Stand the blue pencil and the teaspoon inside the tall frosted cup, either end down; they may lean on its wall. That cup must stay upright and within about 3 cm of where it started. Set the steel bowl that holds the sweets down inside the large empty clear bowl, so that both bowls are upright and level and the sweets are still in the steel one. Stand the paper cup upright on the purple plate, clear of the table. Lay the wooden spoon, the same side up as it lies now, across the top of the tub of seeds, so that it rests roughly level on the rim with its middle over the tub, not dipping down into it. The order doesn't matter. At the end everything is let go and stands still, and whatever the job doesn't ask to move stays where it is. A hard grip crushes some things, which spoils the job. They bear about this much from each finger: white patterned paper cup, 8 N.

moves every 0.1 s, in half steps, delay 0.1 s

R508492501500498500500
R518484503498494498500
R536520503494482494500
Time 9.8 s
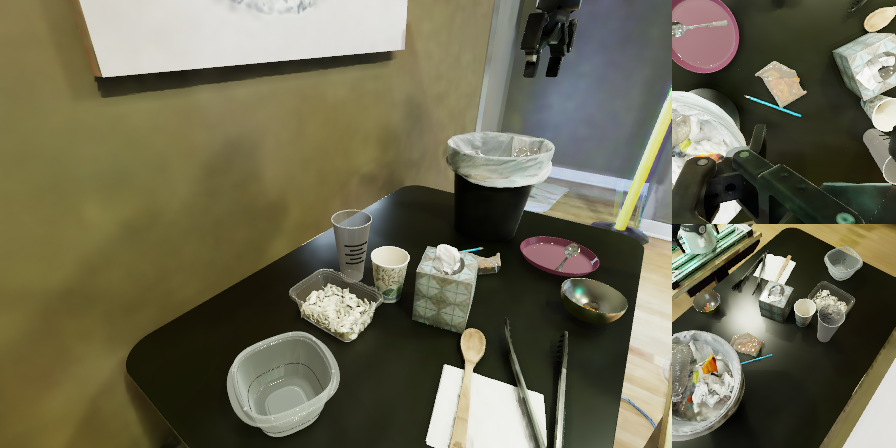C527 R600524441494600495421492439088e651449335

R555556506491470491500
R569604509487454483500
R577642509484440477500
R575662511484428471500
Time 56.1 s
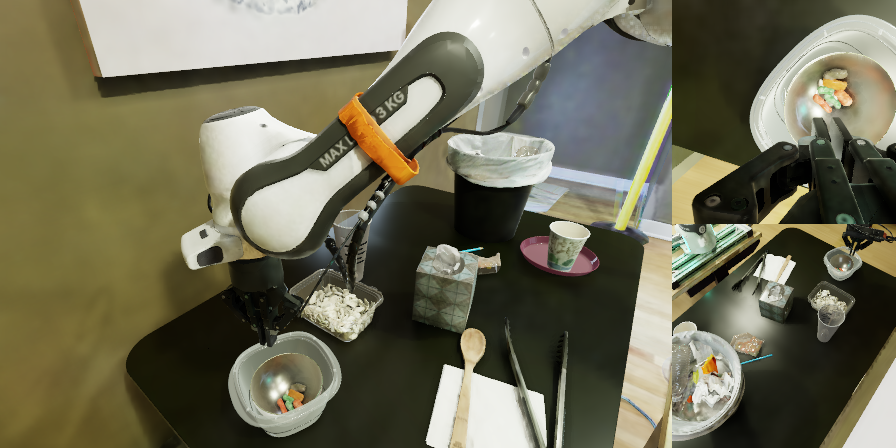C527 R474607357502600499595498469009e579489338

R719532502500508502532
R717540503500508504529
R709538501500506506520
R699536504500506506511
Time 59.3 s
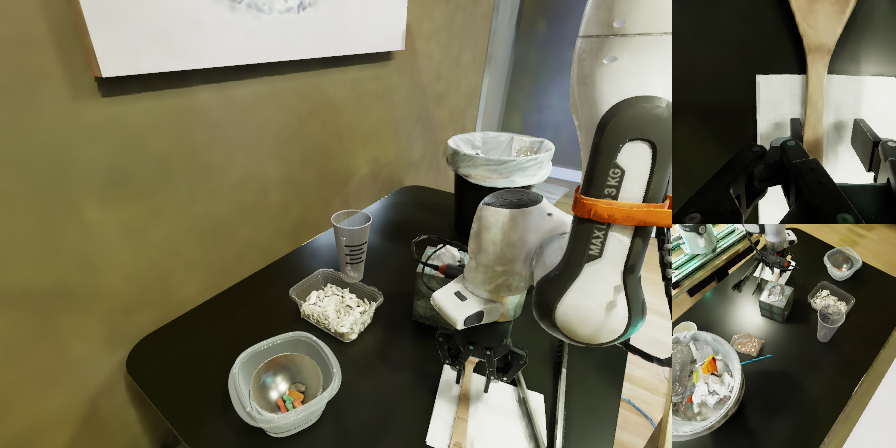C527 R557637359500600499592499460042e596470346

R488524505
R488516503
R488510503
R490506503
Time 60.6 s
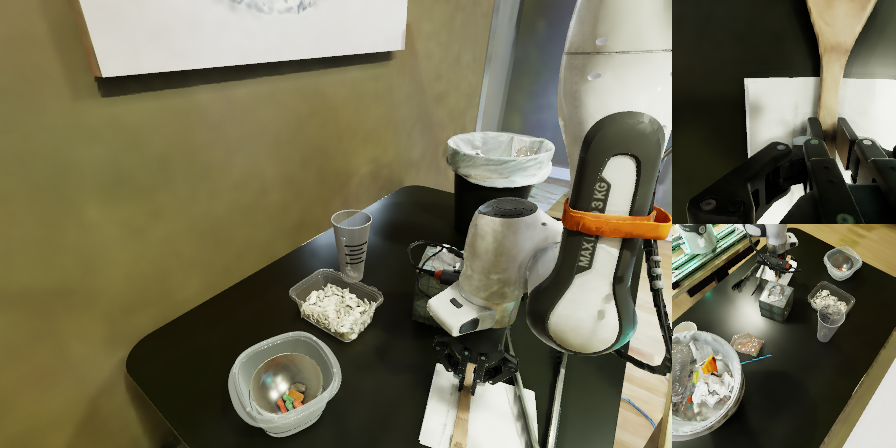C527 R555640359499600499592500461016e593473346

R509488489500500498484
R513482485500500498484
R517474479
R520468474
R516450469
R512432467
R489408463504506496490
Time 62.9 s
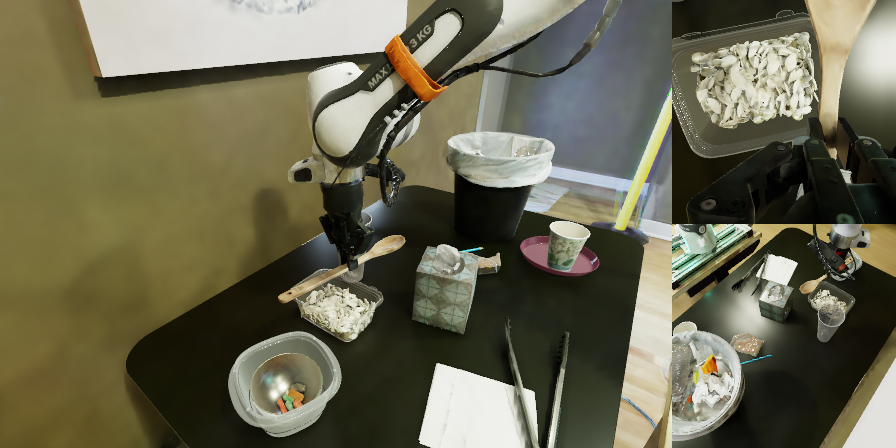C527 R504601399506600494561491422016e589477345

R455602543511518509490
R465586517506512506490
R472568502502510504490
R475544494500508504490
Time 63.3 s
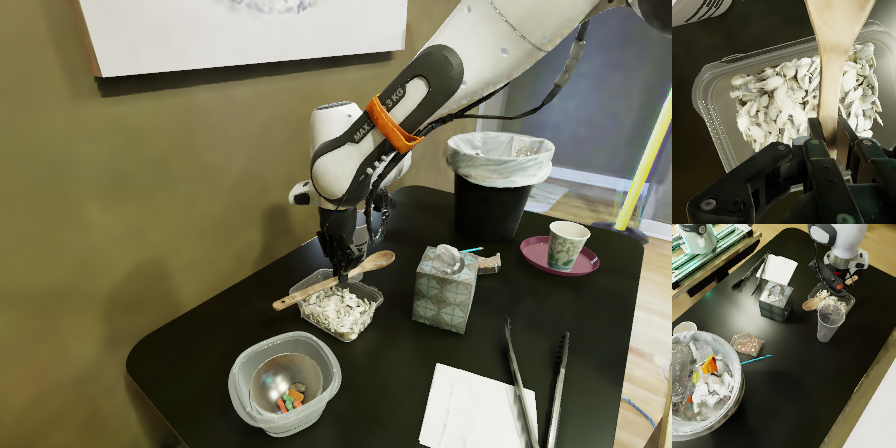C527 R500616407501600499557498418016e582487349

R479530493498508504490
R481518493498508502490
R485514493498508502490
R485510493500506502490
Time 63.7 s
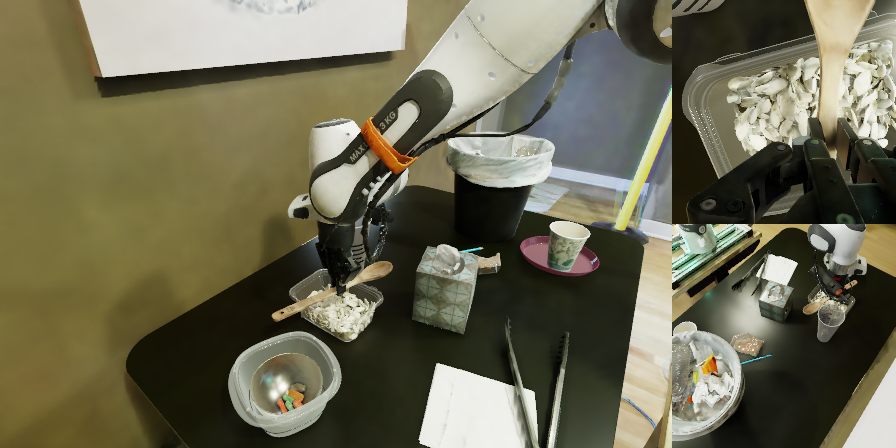C527 R499622408501600499557499418016e580491350

R485508493500506502490
R485504491500506502490
R487500491498506502490
R489500493498508502490
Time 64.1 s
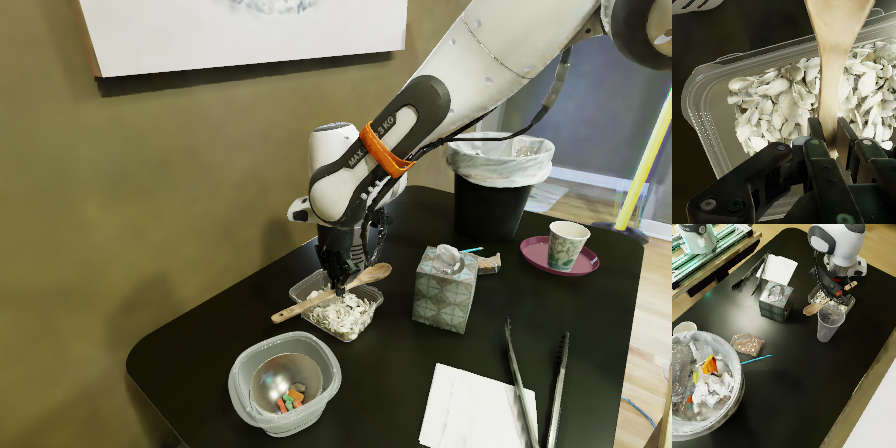C527 R498623408501600499557499418016e580492350

R489500493498508502490
R489500493500506502490
R489500493
R493500492
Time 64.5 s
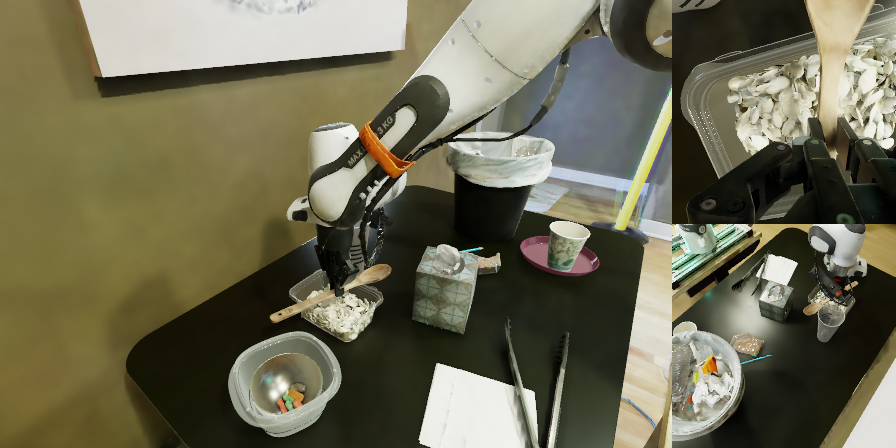C527 R498623407500600499556499417016e579492350

R496500496
hold
hold
hold
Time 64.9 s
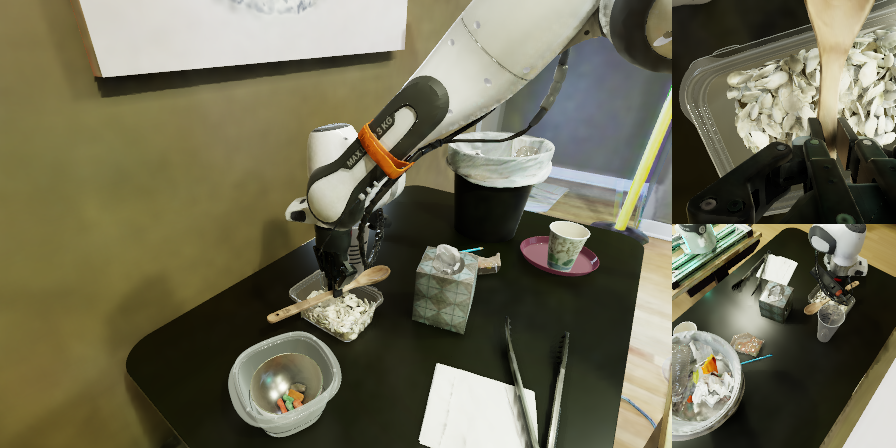C527 R497623407500600499555499416016e579492350

hold
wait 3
R504498502
R504498502
R502498502500500500520
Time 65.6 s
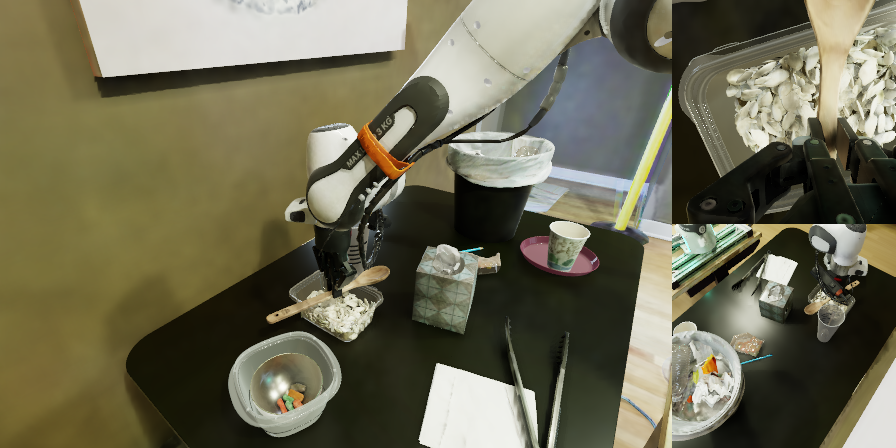C527 R497623406500600499555499416016e579492350

R502498500500500500520
R502500500500500500520
R502500500500500500511
R502478498
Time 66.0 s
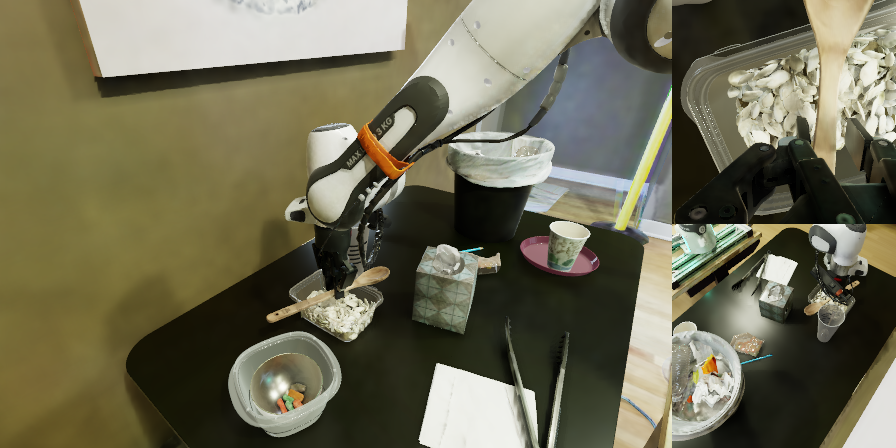C527 R497623407500600499555500416034e579492350

R502456498
R506414500
R510378499
R535344512499504492500
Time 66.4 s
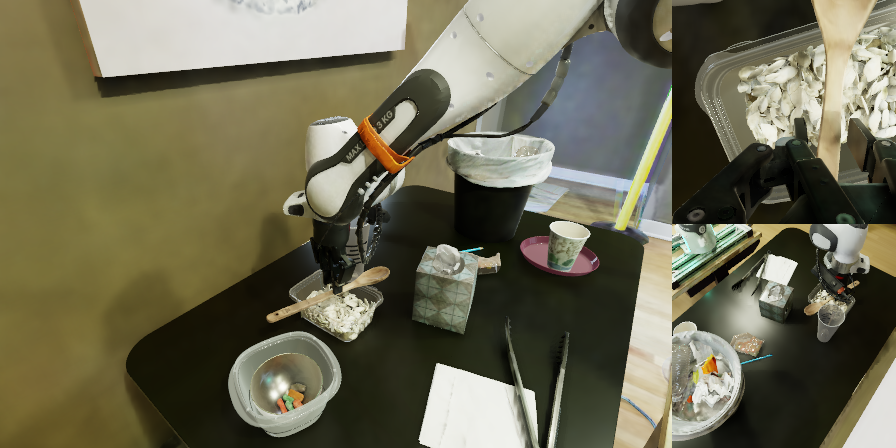C527 R495618408498600501555502416036e580490349

R562326522501506486500
R598340547505510480500
R625362563508514473500
R650406581512518469500
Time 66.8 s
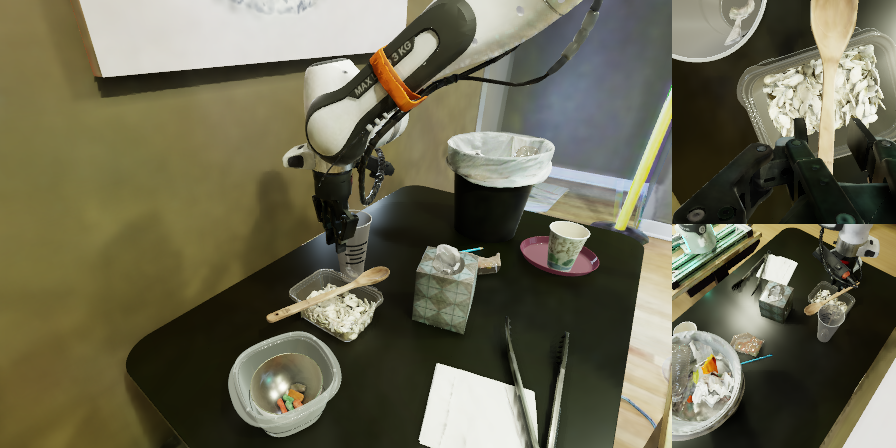C527 R500596415502600503552502414036e587480348

R663442593514520465500
R665478596513522463500
R665498598513522461500
R660516601511522461500
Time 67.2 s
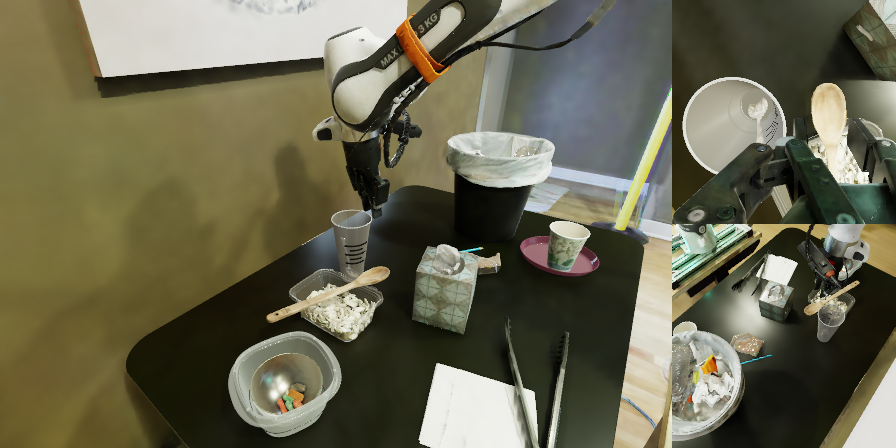C527 R521586431518598510543501410036e592475350

R656530605511522463500
R650550608510520465500
R644562608510518465500
R634584603506512473500
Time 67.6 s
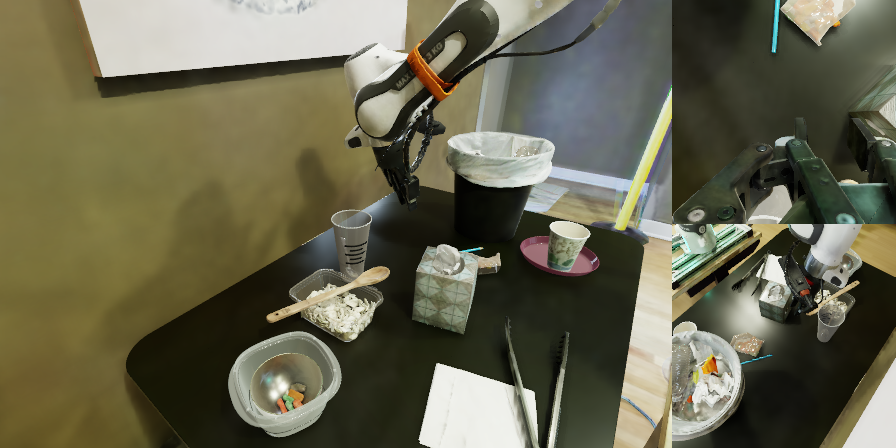C527 R544591447535593512533500405036e591478354

R619598600505508480500
R597622589503504488500
R582640580501498492500
R554646558500496496500
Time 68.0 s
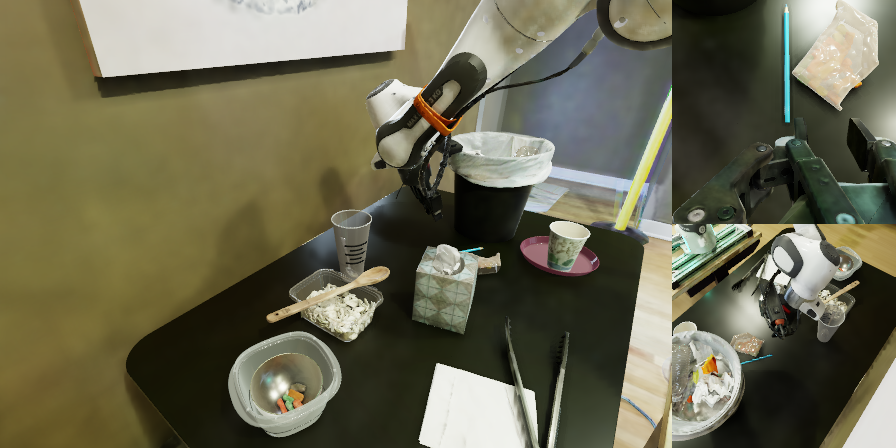C527 R563606460544589512526500403036e588487362

R533644542498494498500
R512620525496494500500
R499598516496496500500
R493560511
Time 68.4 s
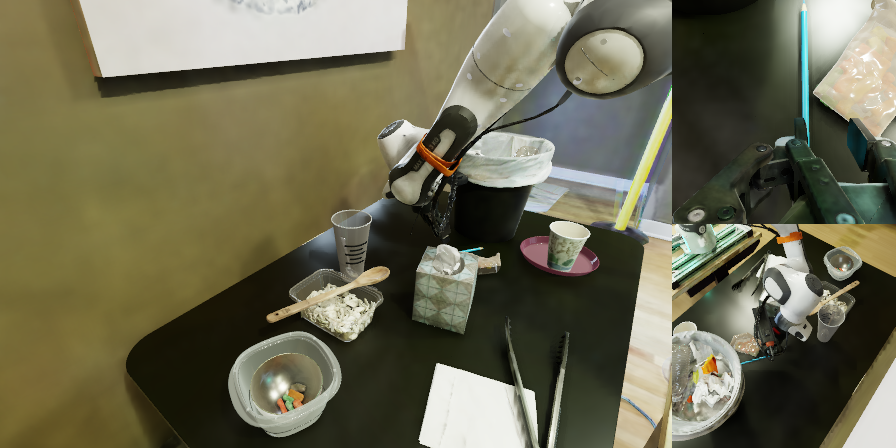C527 R570626466546588513527500404036e585498369

R489532509
R488514507
R490506505
R494506502
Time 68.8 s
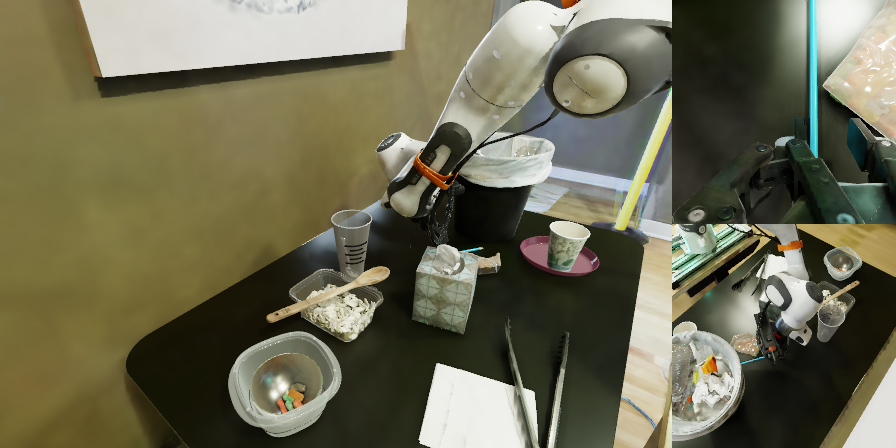C527 R569631467546588514528500404036e584503371

R498506500
R500506498
R502504498
hold
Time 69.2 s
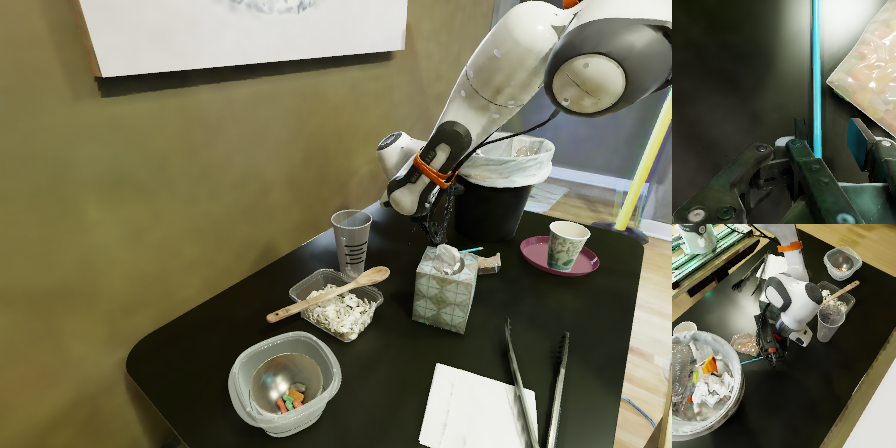C527 R569632467545589513527500404036e585503372

hold
R502496496
R502496496
R504496498
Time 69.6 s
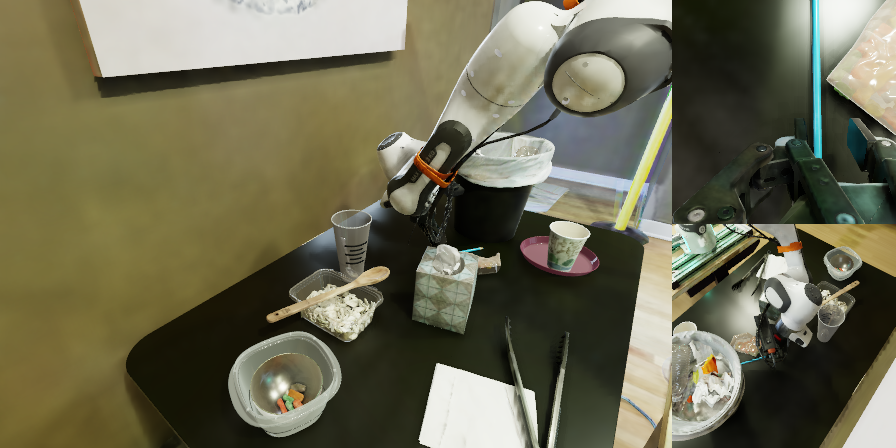C527 R569632467544589512527500404036e585503373

R504496498
R502496500
hold
hold
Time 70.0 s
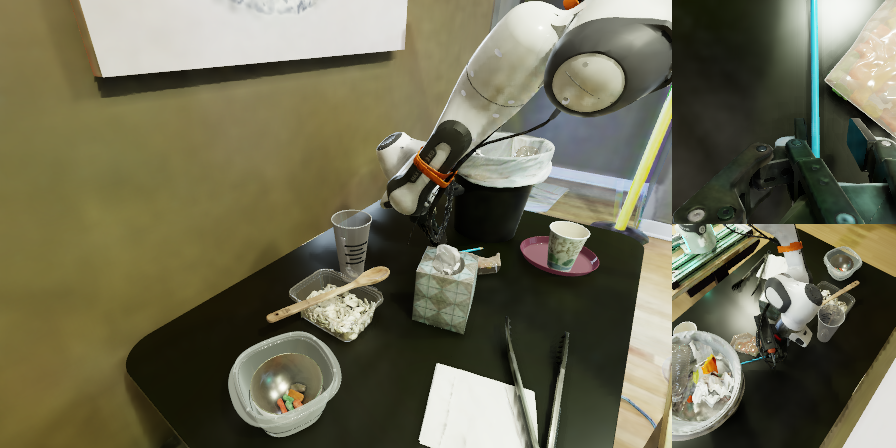C527 R569632467544589512527499404036e585503373

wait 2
R502512502
R504526502
R504536504
R504546504
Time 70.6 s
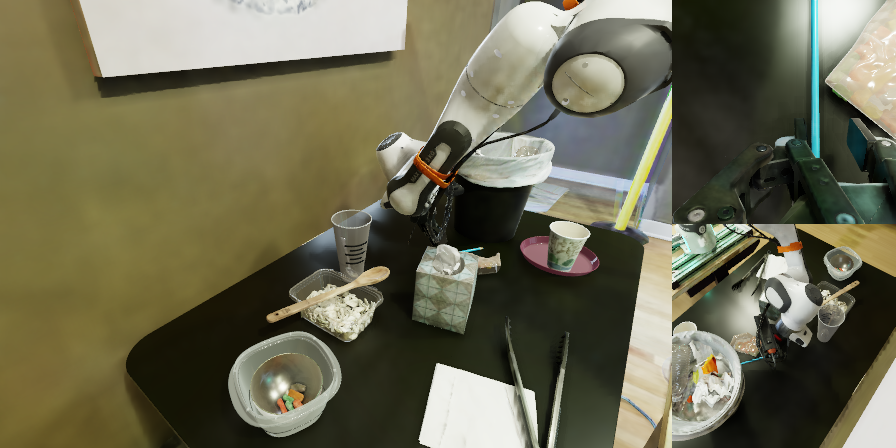C527 R569633467545588512528498404036e585504373

R501546508502502502500
R499542510
R495538514504504504500
R493534515504504506500
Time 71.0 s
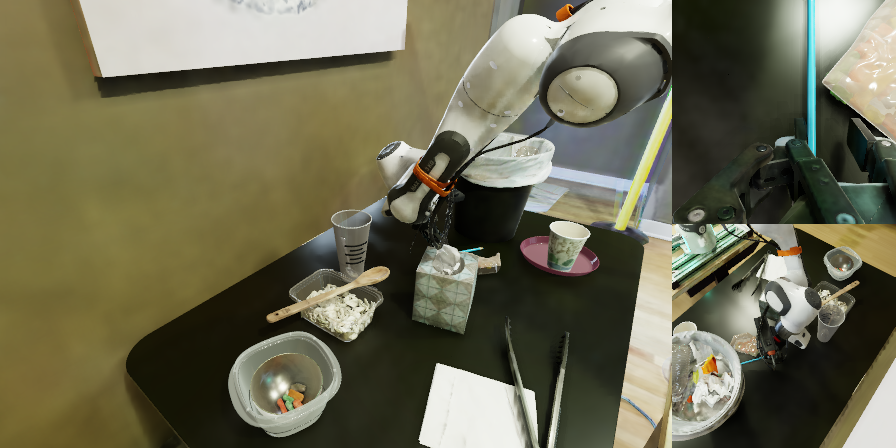C527 R571637466547588511528497404036e585507373

R491528513504504506500
R491522511504504506500
R491518511504504506500
R491516511504504506500
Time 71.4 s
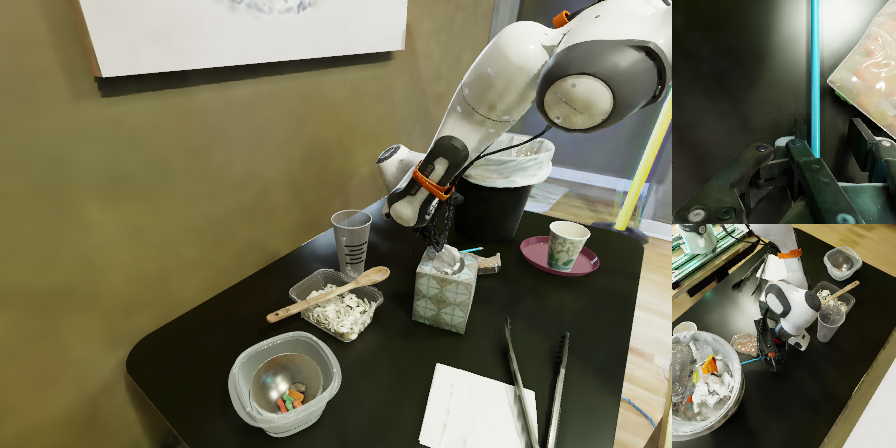C527 R571639466547587511528497404036e584508374

R493516509504504506500
R495516508504504506500
R496512506502504504464
R496508502500502504464
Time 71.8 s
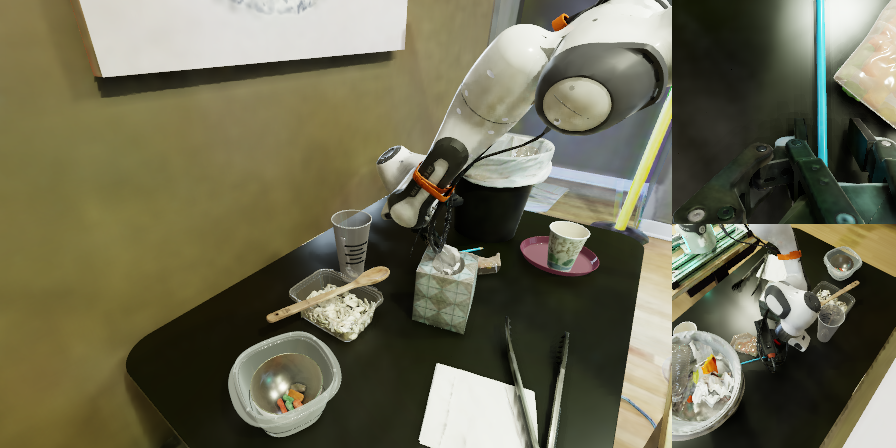C527 R570640467546588512528499404034e585509375

R500500500500500500500
R500500500500500500510
R500500498500500500519
R500500498500500500525
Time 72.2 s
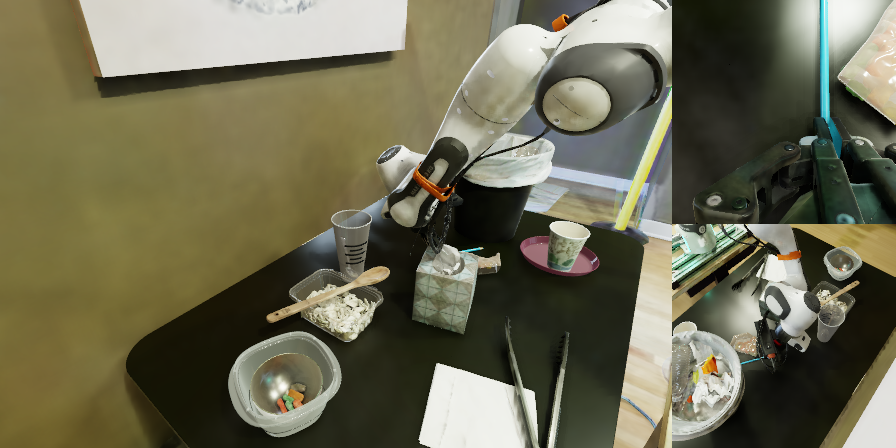C527 R570640468545588512527499404012e585509375

R500500498500500500516
R502500498500500500507
hold
hold
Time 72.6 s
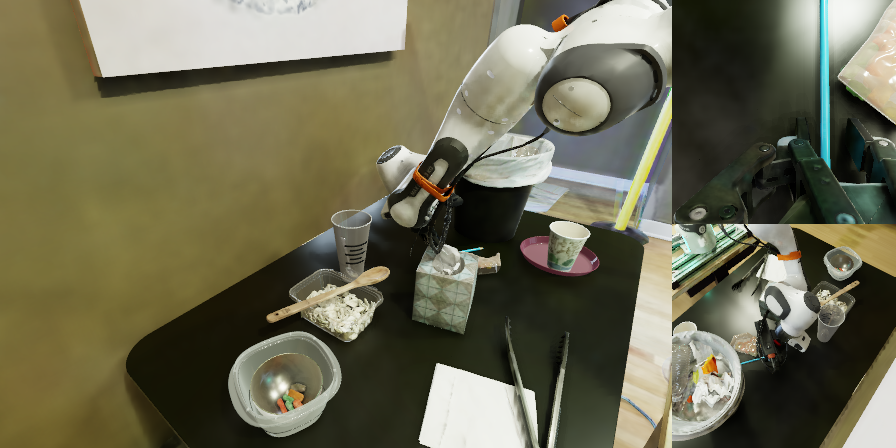C527 R570640468546588512527499404033e585509375

hold
R500502498500500500484
R500506498500500500484
R502506498500500500487
R502508498
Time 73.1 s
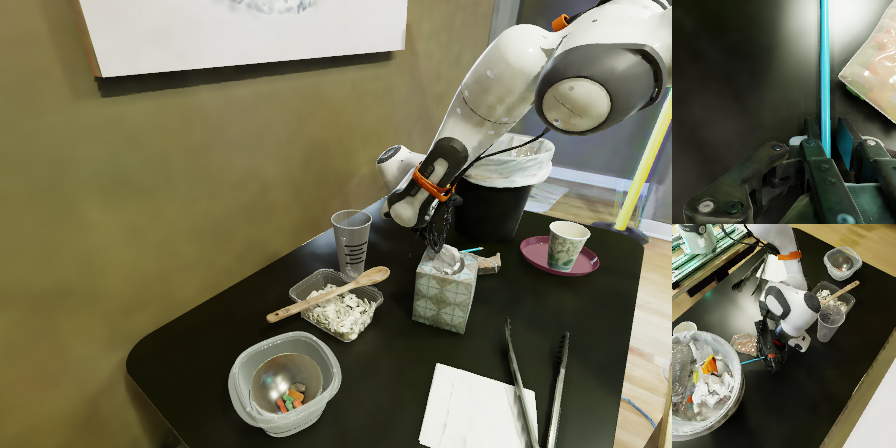C527 R570640468545588512527499404018e585509375

R502508498
R502508498
R502508498500500500483
R502506498500500500483
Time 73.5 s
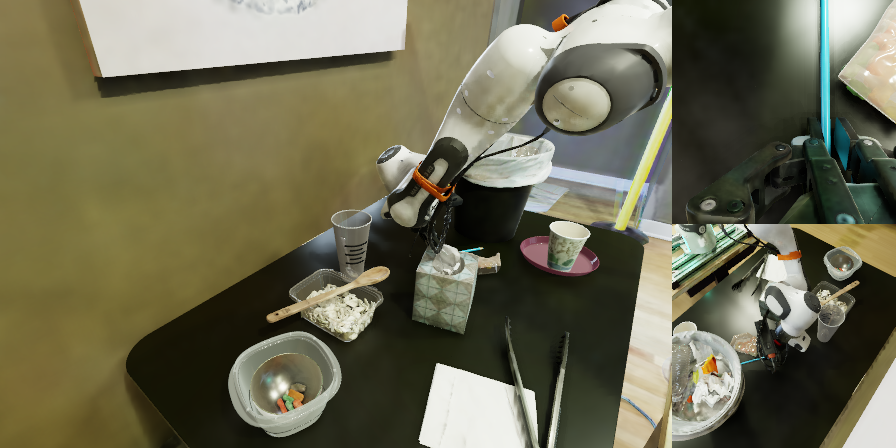C527 R570640468545588512527499404015e585509375

R502506498500500500486
R502506498500500500494
R501502492500500500494
R499498486500500500494
R498490478
R496484470
R493478460
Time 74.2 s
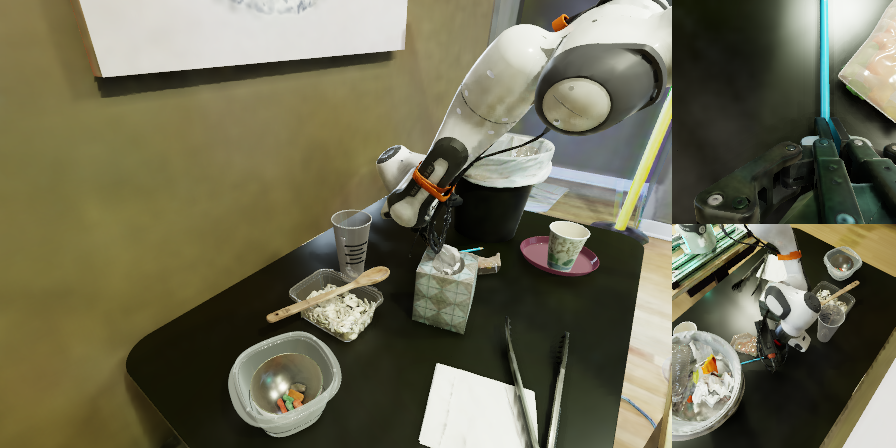C527 R570640468545588512527499404006e585509375

R493470452
R494450450498500502494
R499428452496500504494
R483392455495500514494
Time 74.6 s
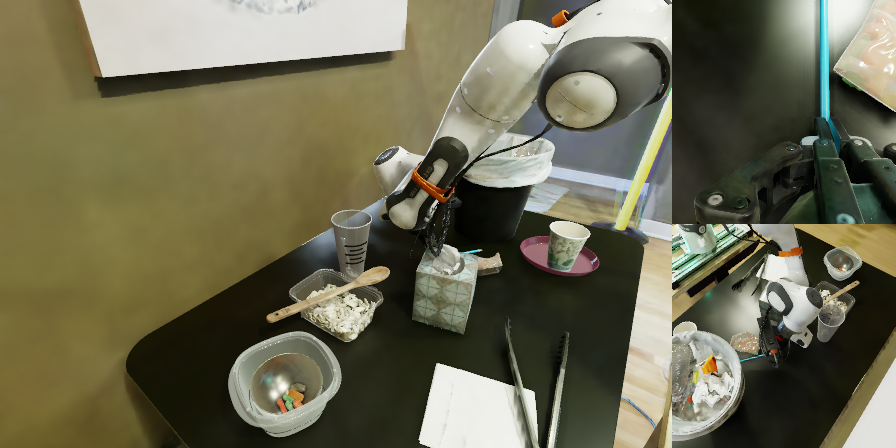C527 R567639464545588513528500404006e584506373

R467364456492500525494
R442338452487498539494
R424322443479498550494
R413316440476496560494
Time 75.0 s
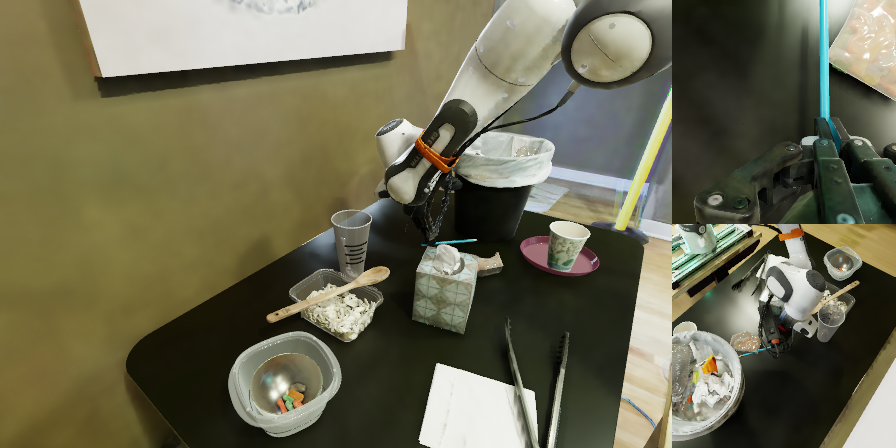C527 R560623462534593511526502403006e589494370

R412316440475494566494
R412318440475492568494
R412322442475492570494
R408326442475490572494
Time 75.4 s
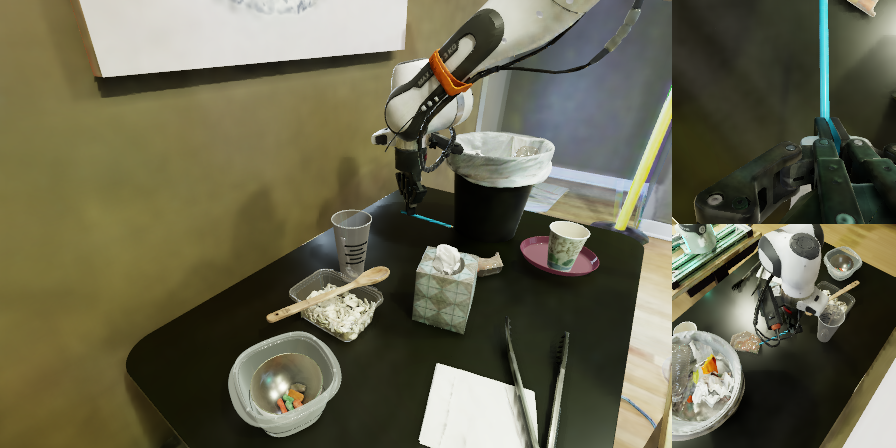C527 R543598457502600501525501403006e601477368

R408330442475490572494
R404334443477490570494
R402338441479488568494
R393344439480488564494
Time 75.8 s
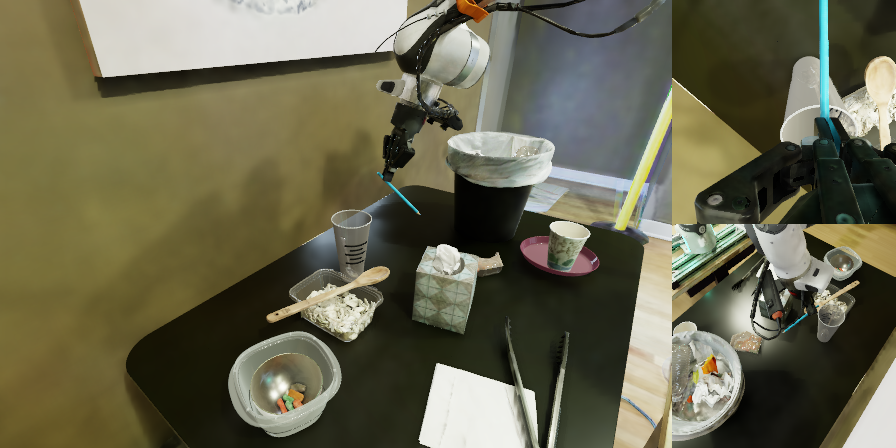C527 R526574453464593491524500403006e612468367

R384348442480488562494
R384396446484488553494
R388444454487488547494
R423500465490488535494
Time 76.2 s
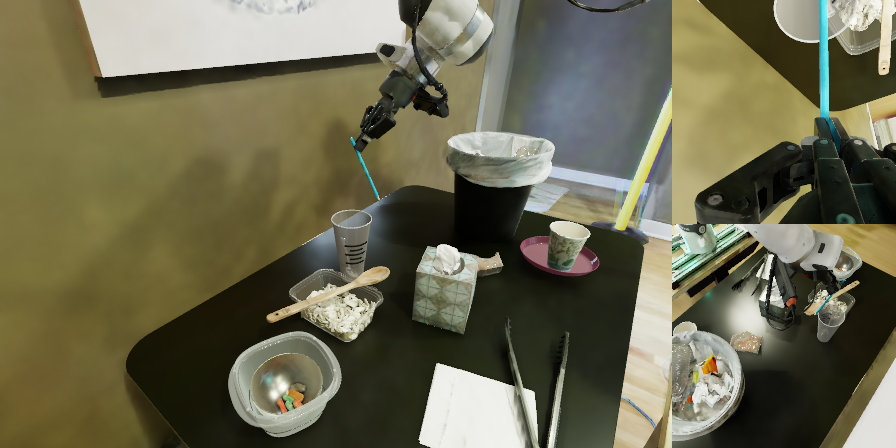C527 R508555447438577483524499403006e616466366

R450538479494488527494
R475538494499490516494
R486520501503492510494
R488498503505494508494
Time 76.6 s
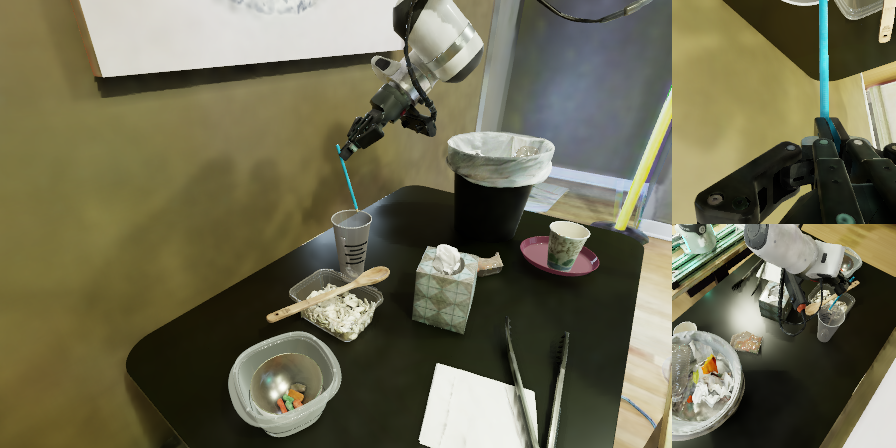C527 R502559443430568478527496404006e614468369

R486484499507494508494
R488482497506494506494
R490484497506494506494
R494488496504494504494
